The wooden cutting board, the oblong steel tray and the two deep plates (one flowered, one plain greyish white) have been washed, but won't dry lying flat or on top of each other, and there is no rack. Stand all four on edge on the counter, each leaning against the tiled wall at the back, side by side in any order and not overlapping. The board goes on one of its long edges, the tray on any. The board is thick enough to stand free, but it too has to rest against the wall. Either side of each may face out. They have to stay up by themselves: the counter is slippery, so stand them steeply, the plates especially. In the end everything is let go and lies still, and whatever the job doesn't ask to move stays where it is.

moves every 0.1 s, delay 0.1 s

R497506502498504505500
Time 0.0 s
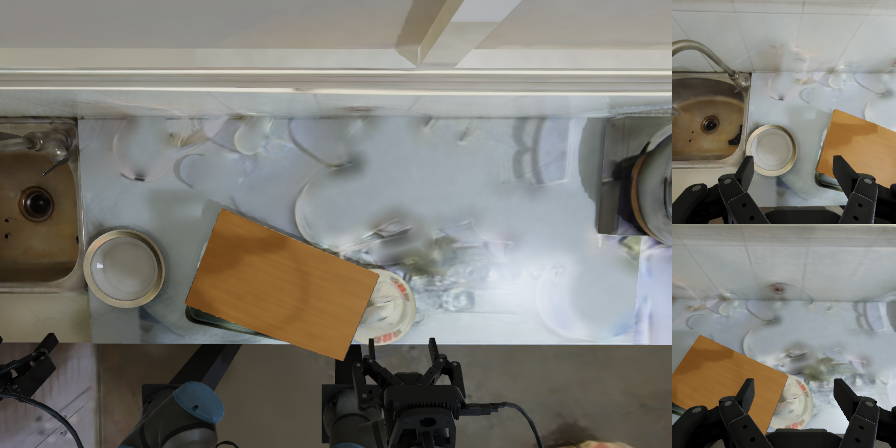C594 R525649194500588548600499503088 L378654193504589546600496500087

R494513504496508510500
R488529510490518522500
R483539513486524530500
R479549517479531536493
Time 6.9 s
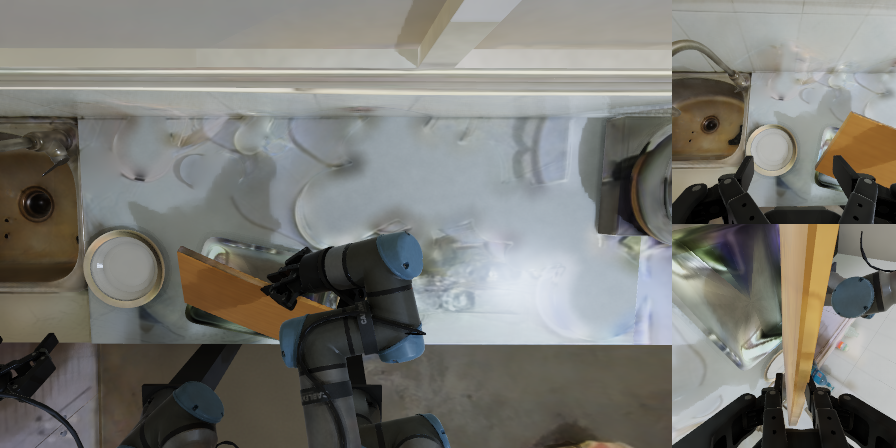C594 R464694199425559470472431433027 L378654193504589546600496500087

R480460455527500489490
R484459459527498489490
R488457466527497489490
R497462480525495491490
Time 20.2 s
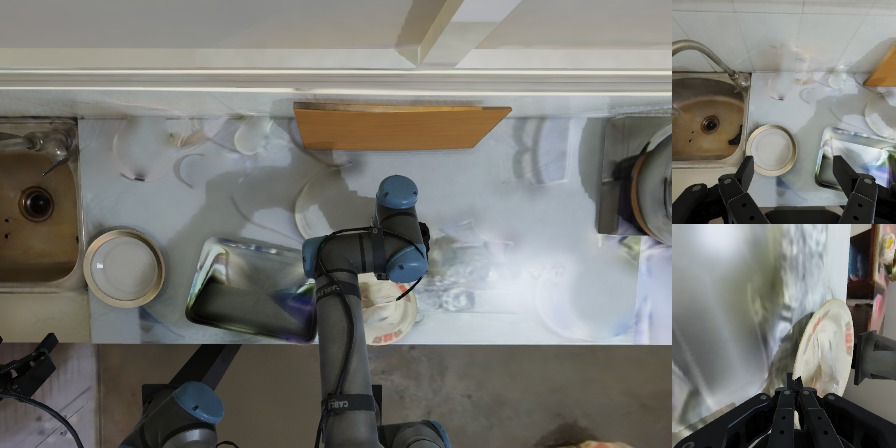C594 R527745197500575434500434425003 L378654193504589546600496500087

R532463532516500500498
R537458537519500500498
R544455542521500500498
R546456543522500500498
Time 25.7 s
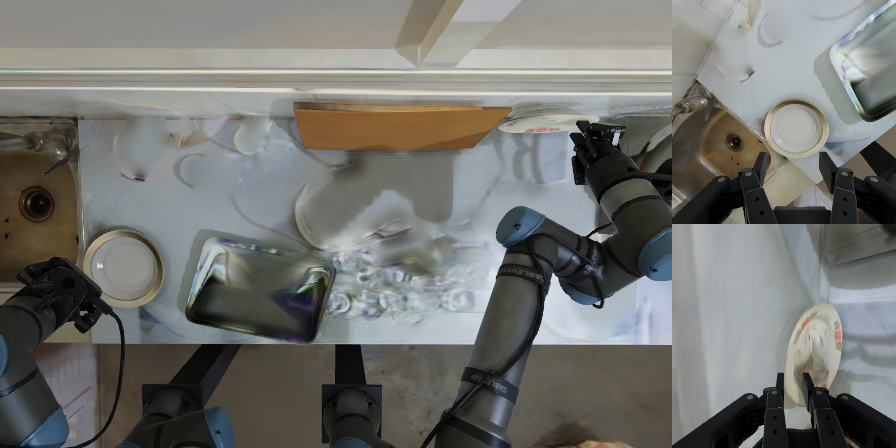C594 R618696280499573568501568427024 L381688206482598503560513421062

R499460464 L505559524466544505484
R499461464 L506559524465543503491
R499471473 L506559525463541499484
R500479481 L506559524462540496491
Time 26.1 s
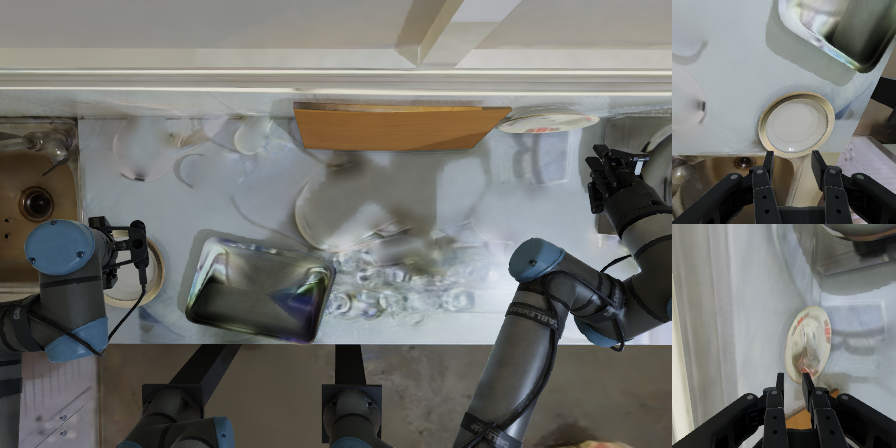C594 R618683267499573568501568427024 L383709215470592475510477403046

R500491492 L505557523462537492484
R500495496 L506555522463535490491
L504541517472524491490
L503529512480517493500
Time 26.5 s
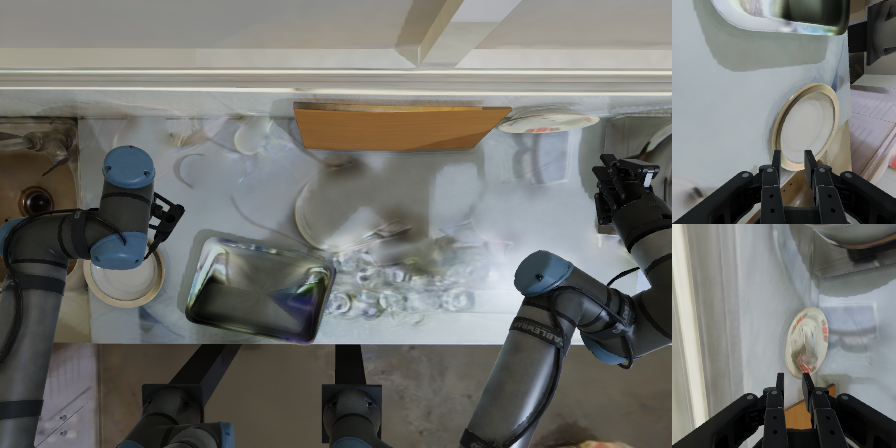C594 R618679264499573568501568427024 L384729223461578451466438429029

L501513505491507497500
L501506503496503499500
hold
hold
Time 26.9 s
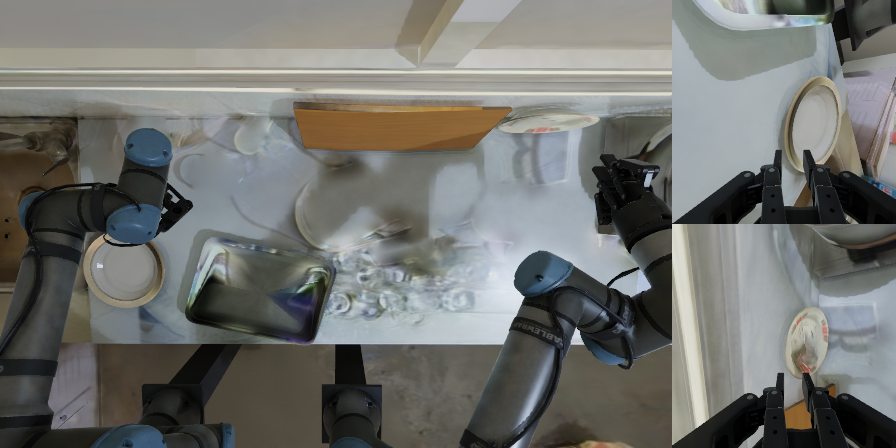C594 R618679264499573568501568427024 L385734225460573445457432441027

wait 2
L499503498
L498506496
L495512490
L493516487
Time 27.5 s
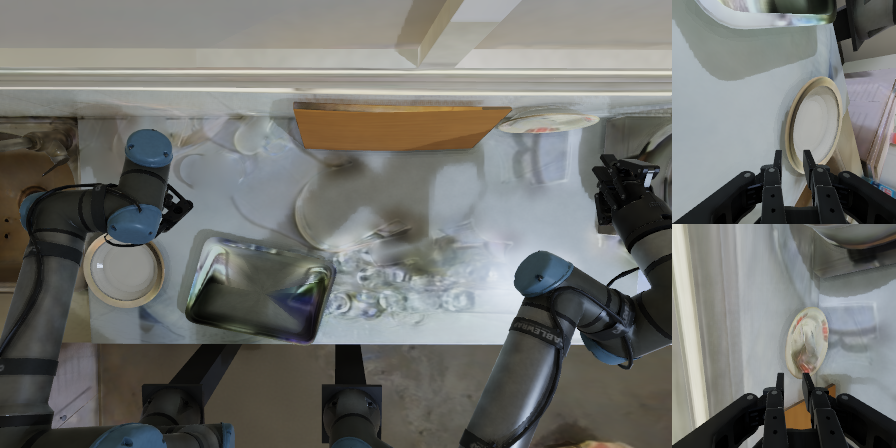C594 R618679264499573568501568427024 L385735225460573445457432441027

L491519484
L490520485
L491517486
L492515487
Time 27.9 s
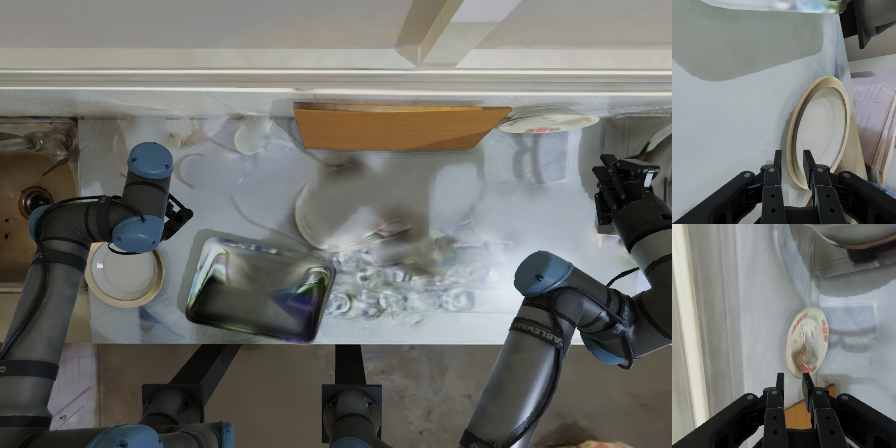C594 R618679264499573568501568427024 L382743219460573445457432441027

L495509491
L496506494
L498502498500500500473
L498502498500500500473
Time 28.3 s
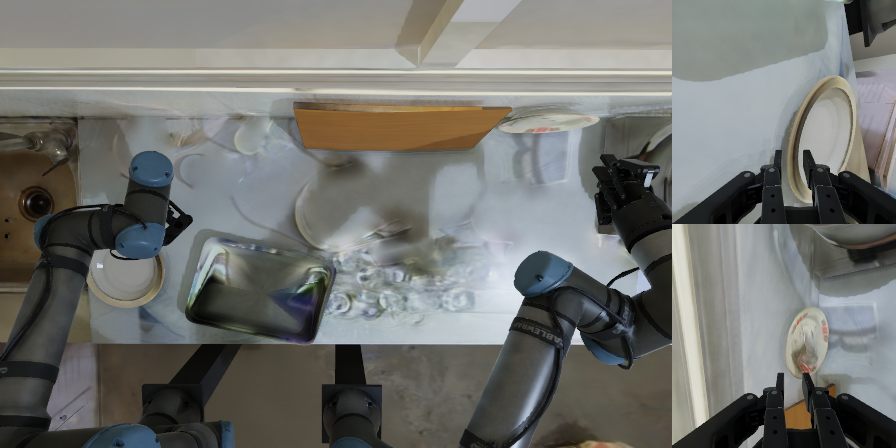C594 R618679264499573568501568427024 L380746216460573445457432441027

L498501499500501500473
L499501499500501500488
hold
hold
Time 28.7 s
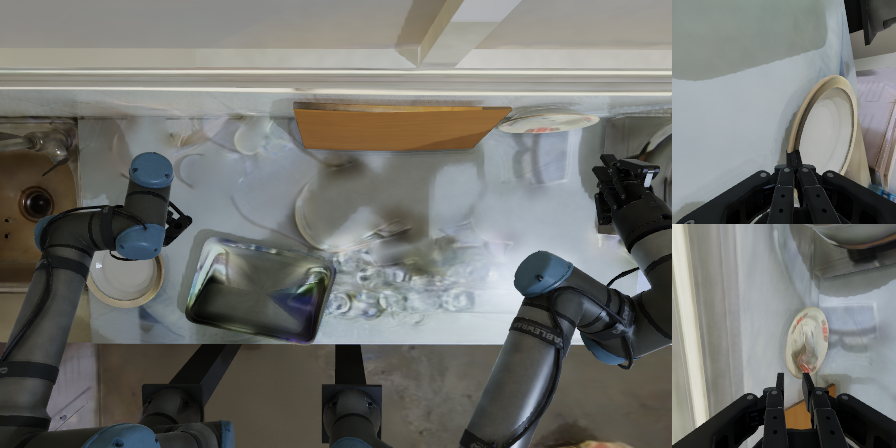C594 R618679264499573568501568427024 L380747216459573445456432441002

hold
L500496504503499500498
L499493508506499500498
L497483521513498500498
L496476530518497500498
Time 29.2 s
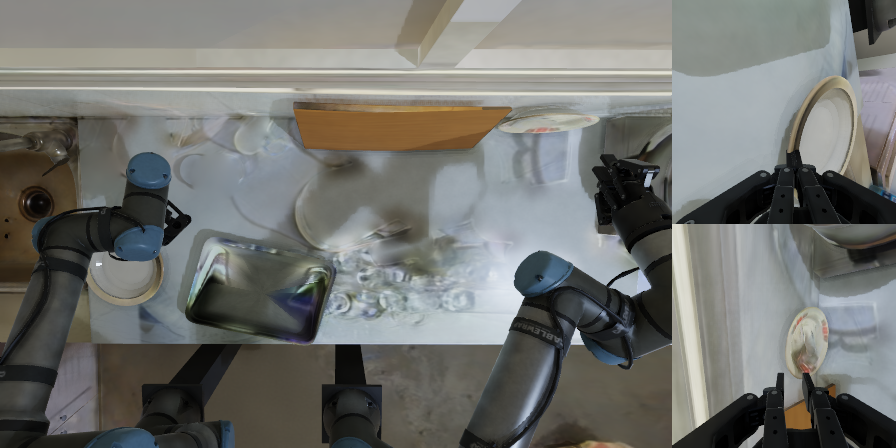C594 R618679264499573568501568427024 L380745218460576448457435438002

L495464544527495499497
L494459552532493498497
L493453558535492496497
L493453559535491494497
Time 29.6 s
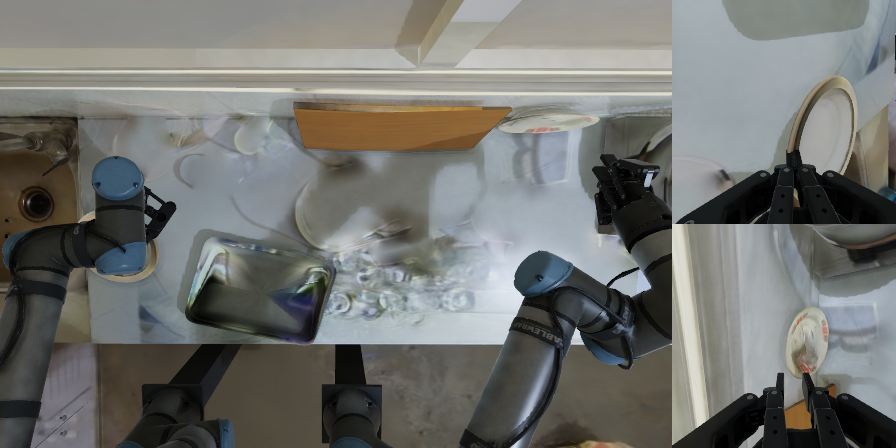C594 R618679264499573568501568427024 L378733234463589473461459417003

L492452560535491492497
L492452561535491490497
L491453561534491488497
L491452561534490487497
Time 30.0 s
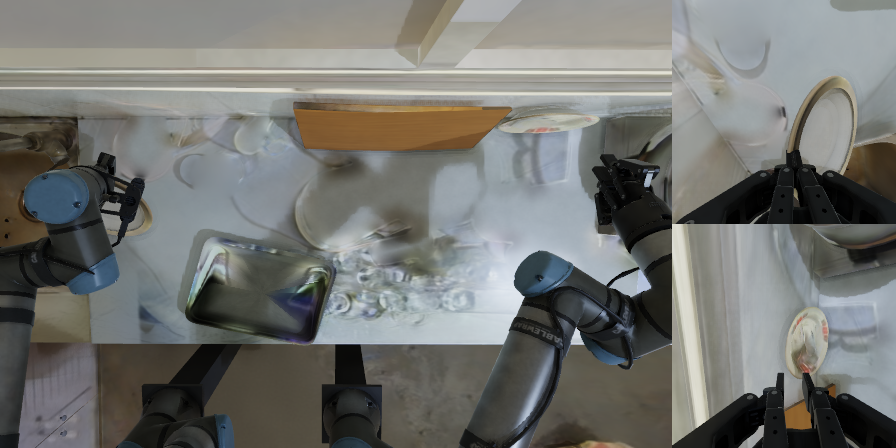C594 R618679264499573568501568427024 L375717255474596511469502405003

L491456560533490485497
L492458560532491484497
L495478551530493482497
L497497543529493482497
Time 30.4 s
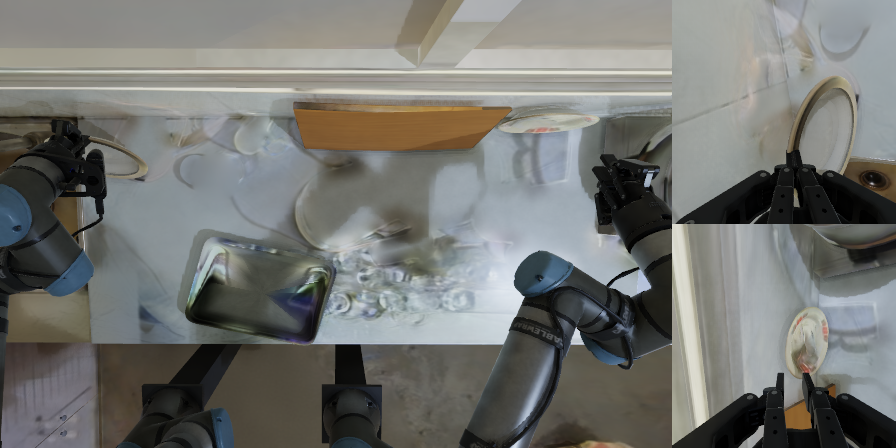C594 R618679264499573568501568427024 L372702277487587547485545412002

L499510526521495485497
L499509518514497489497
L500504507506499495497
L500503503503499498497
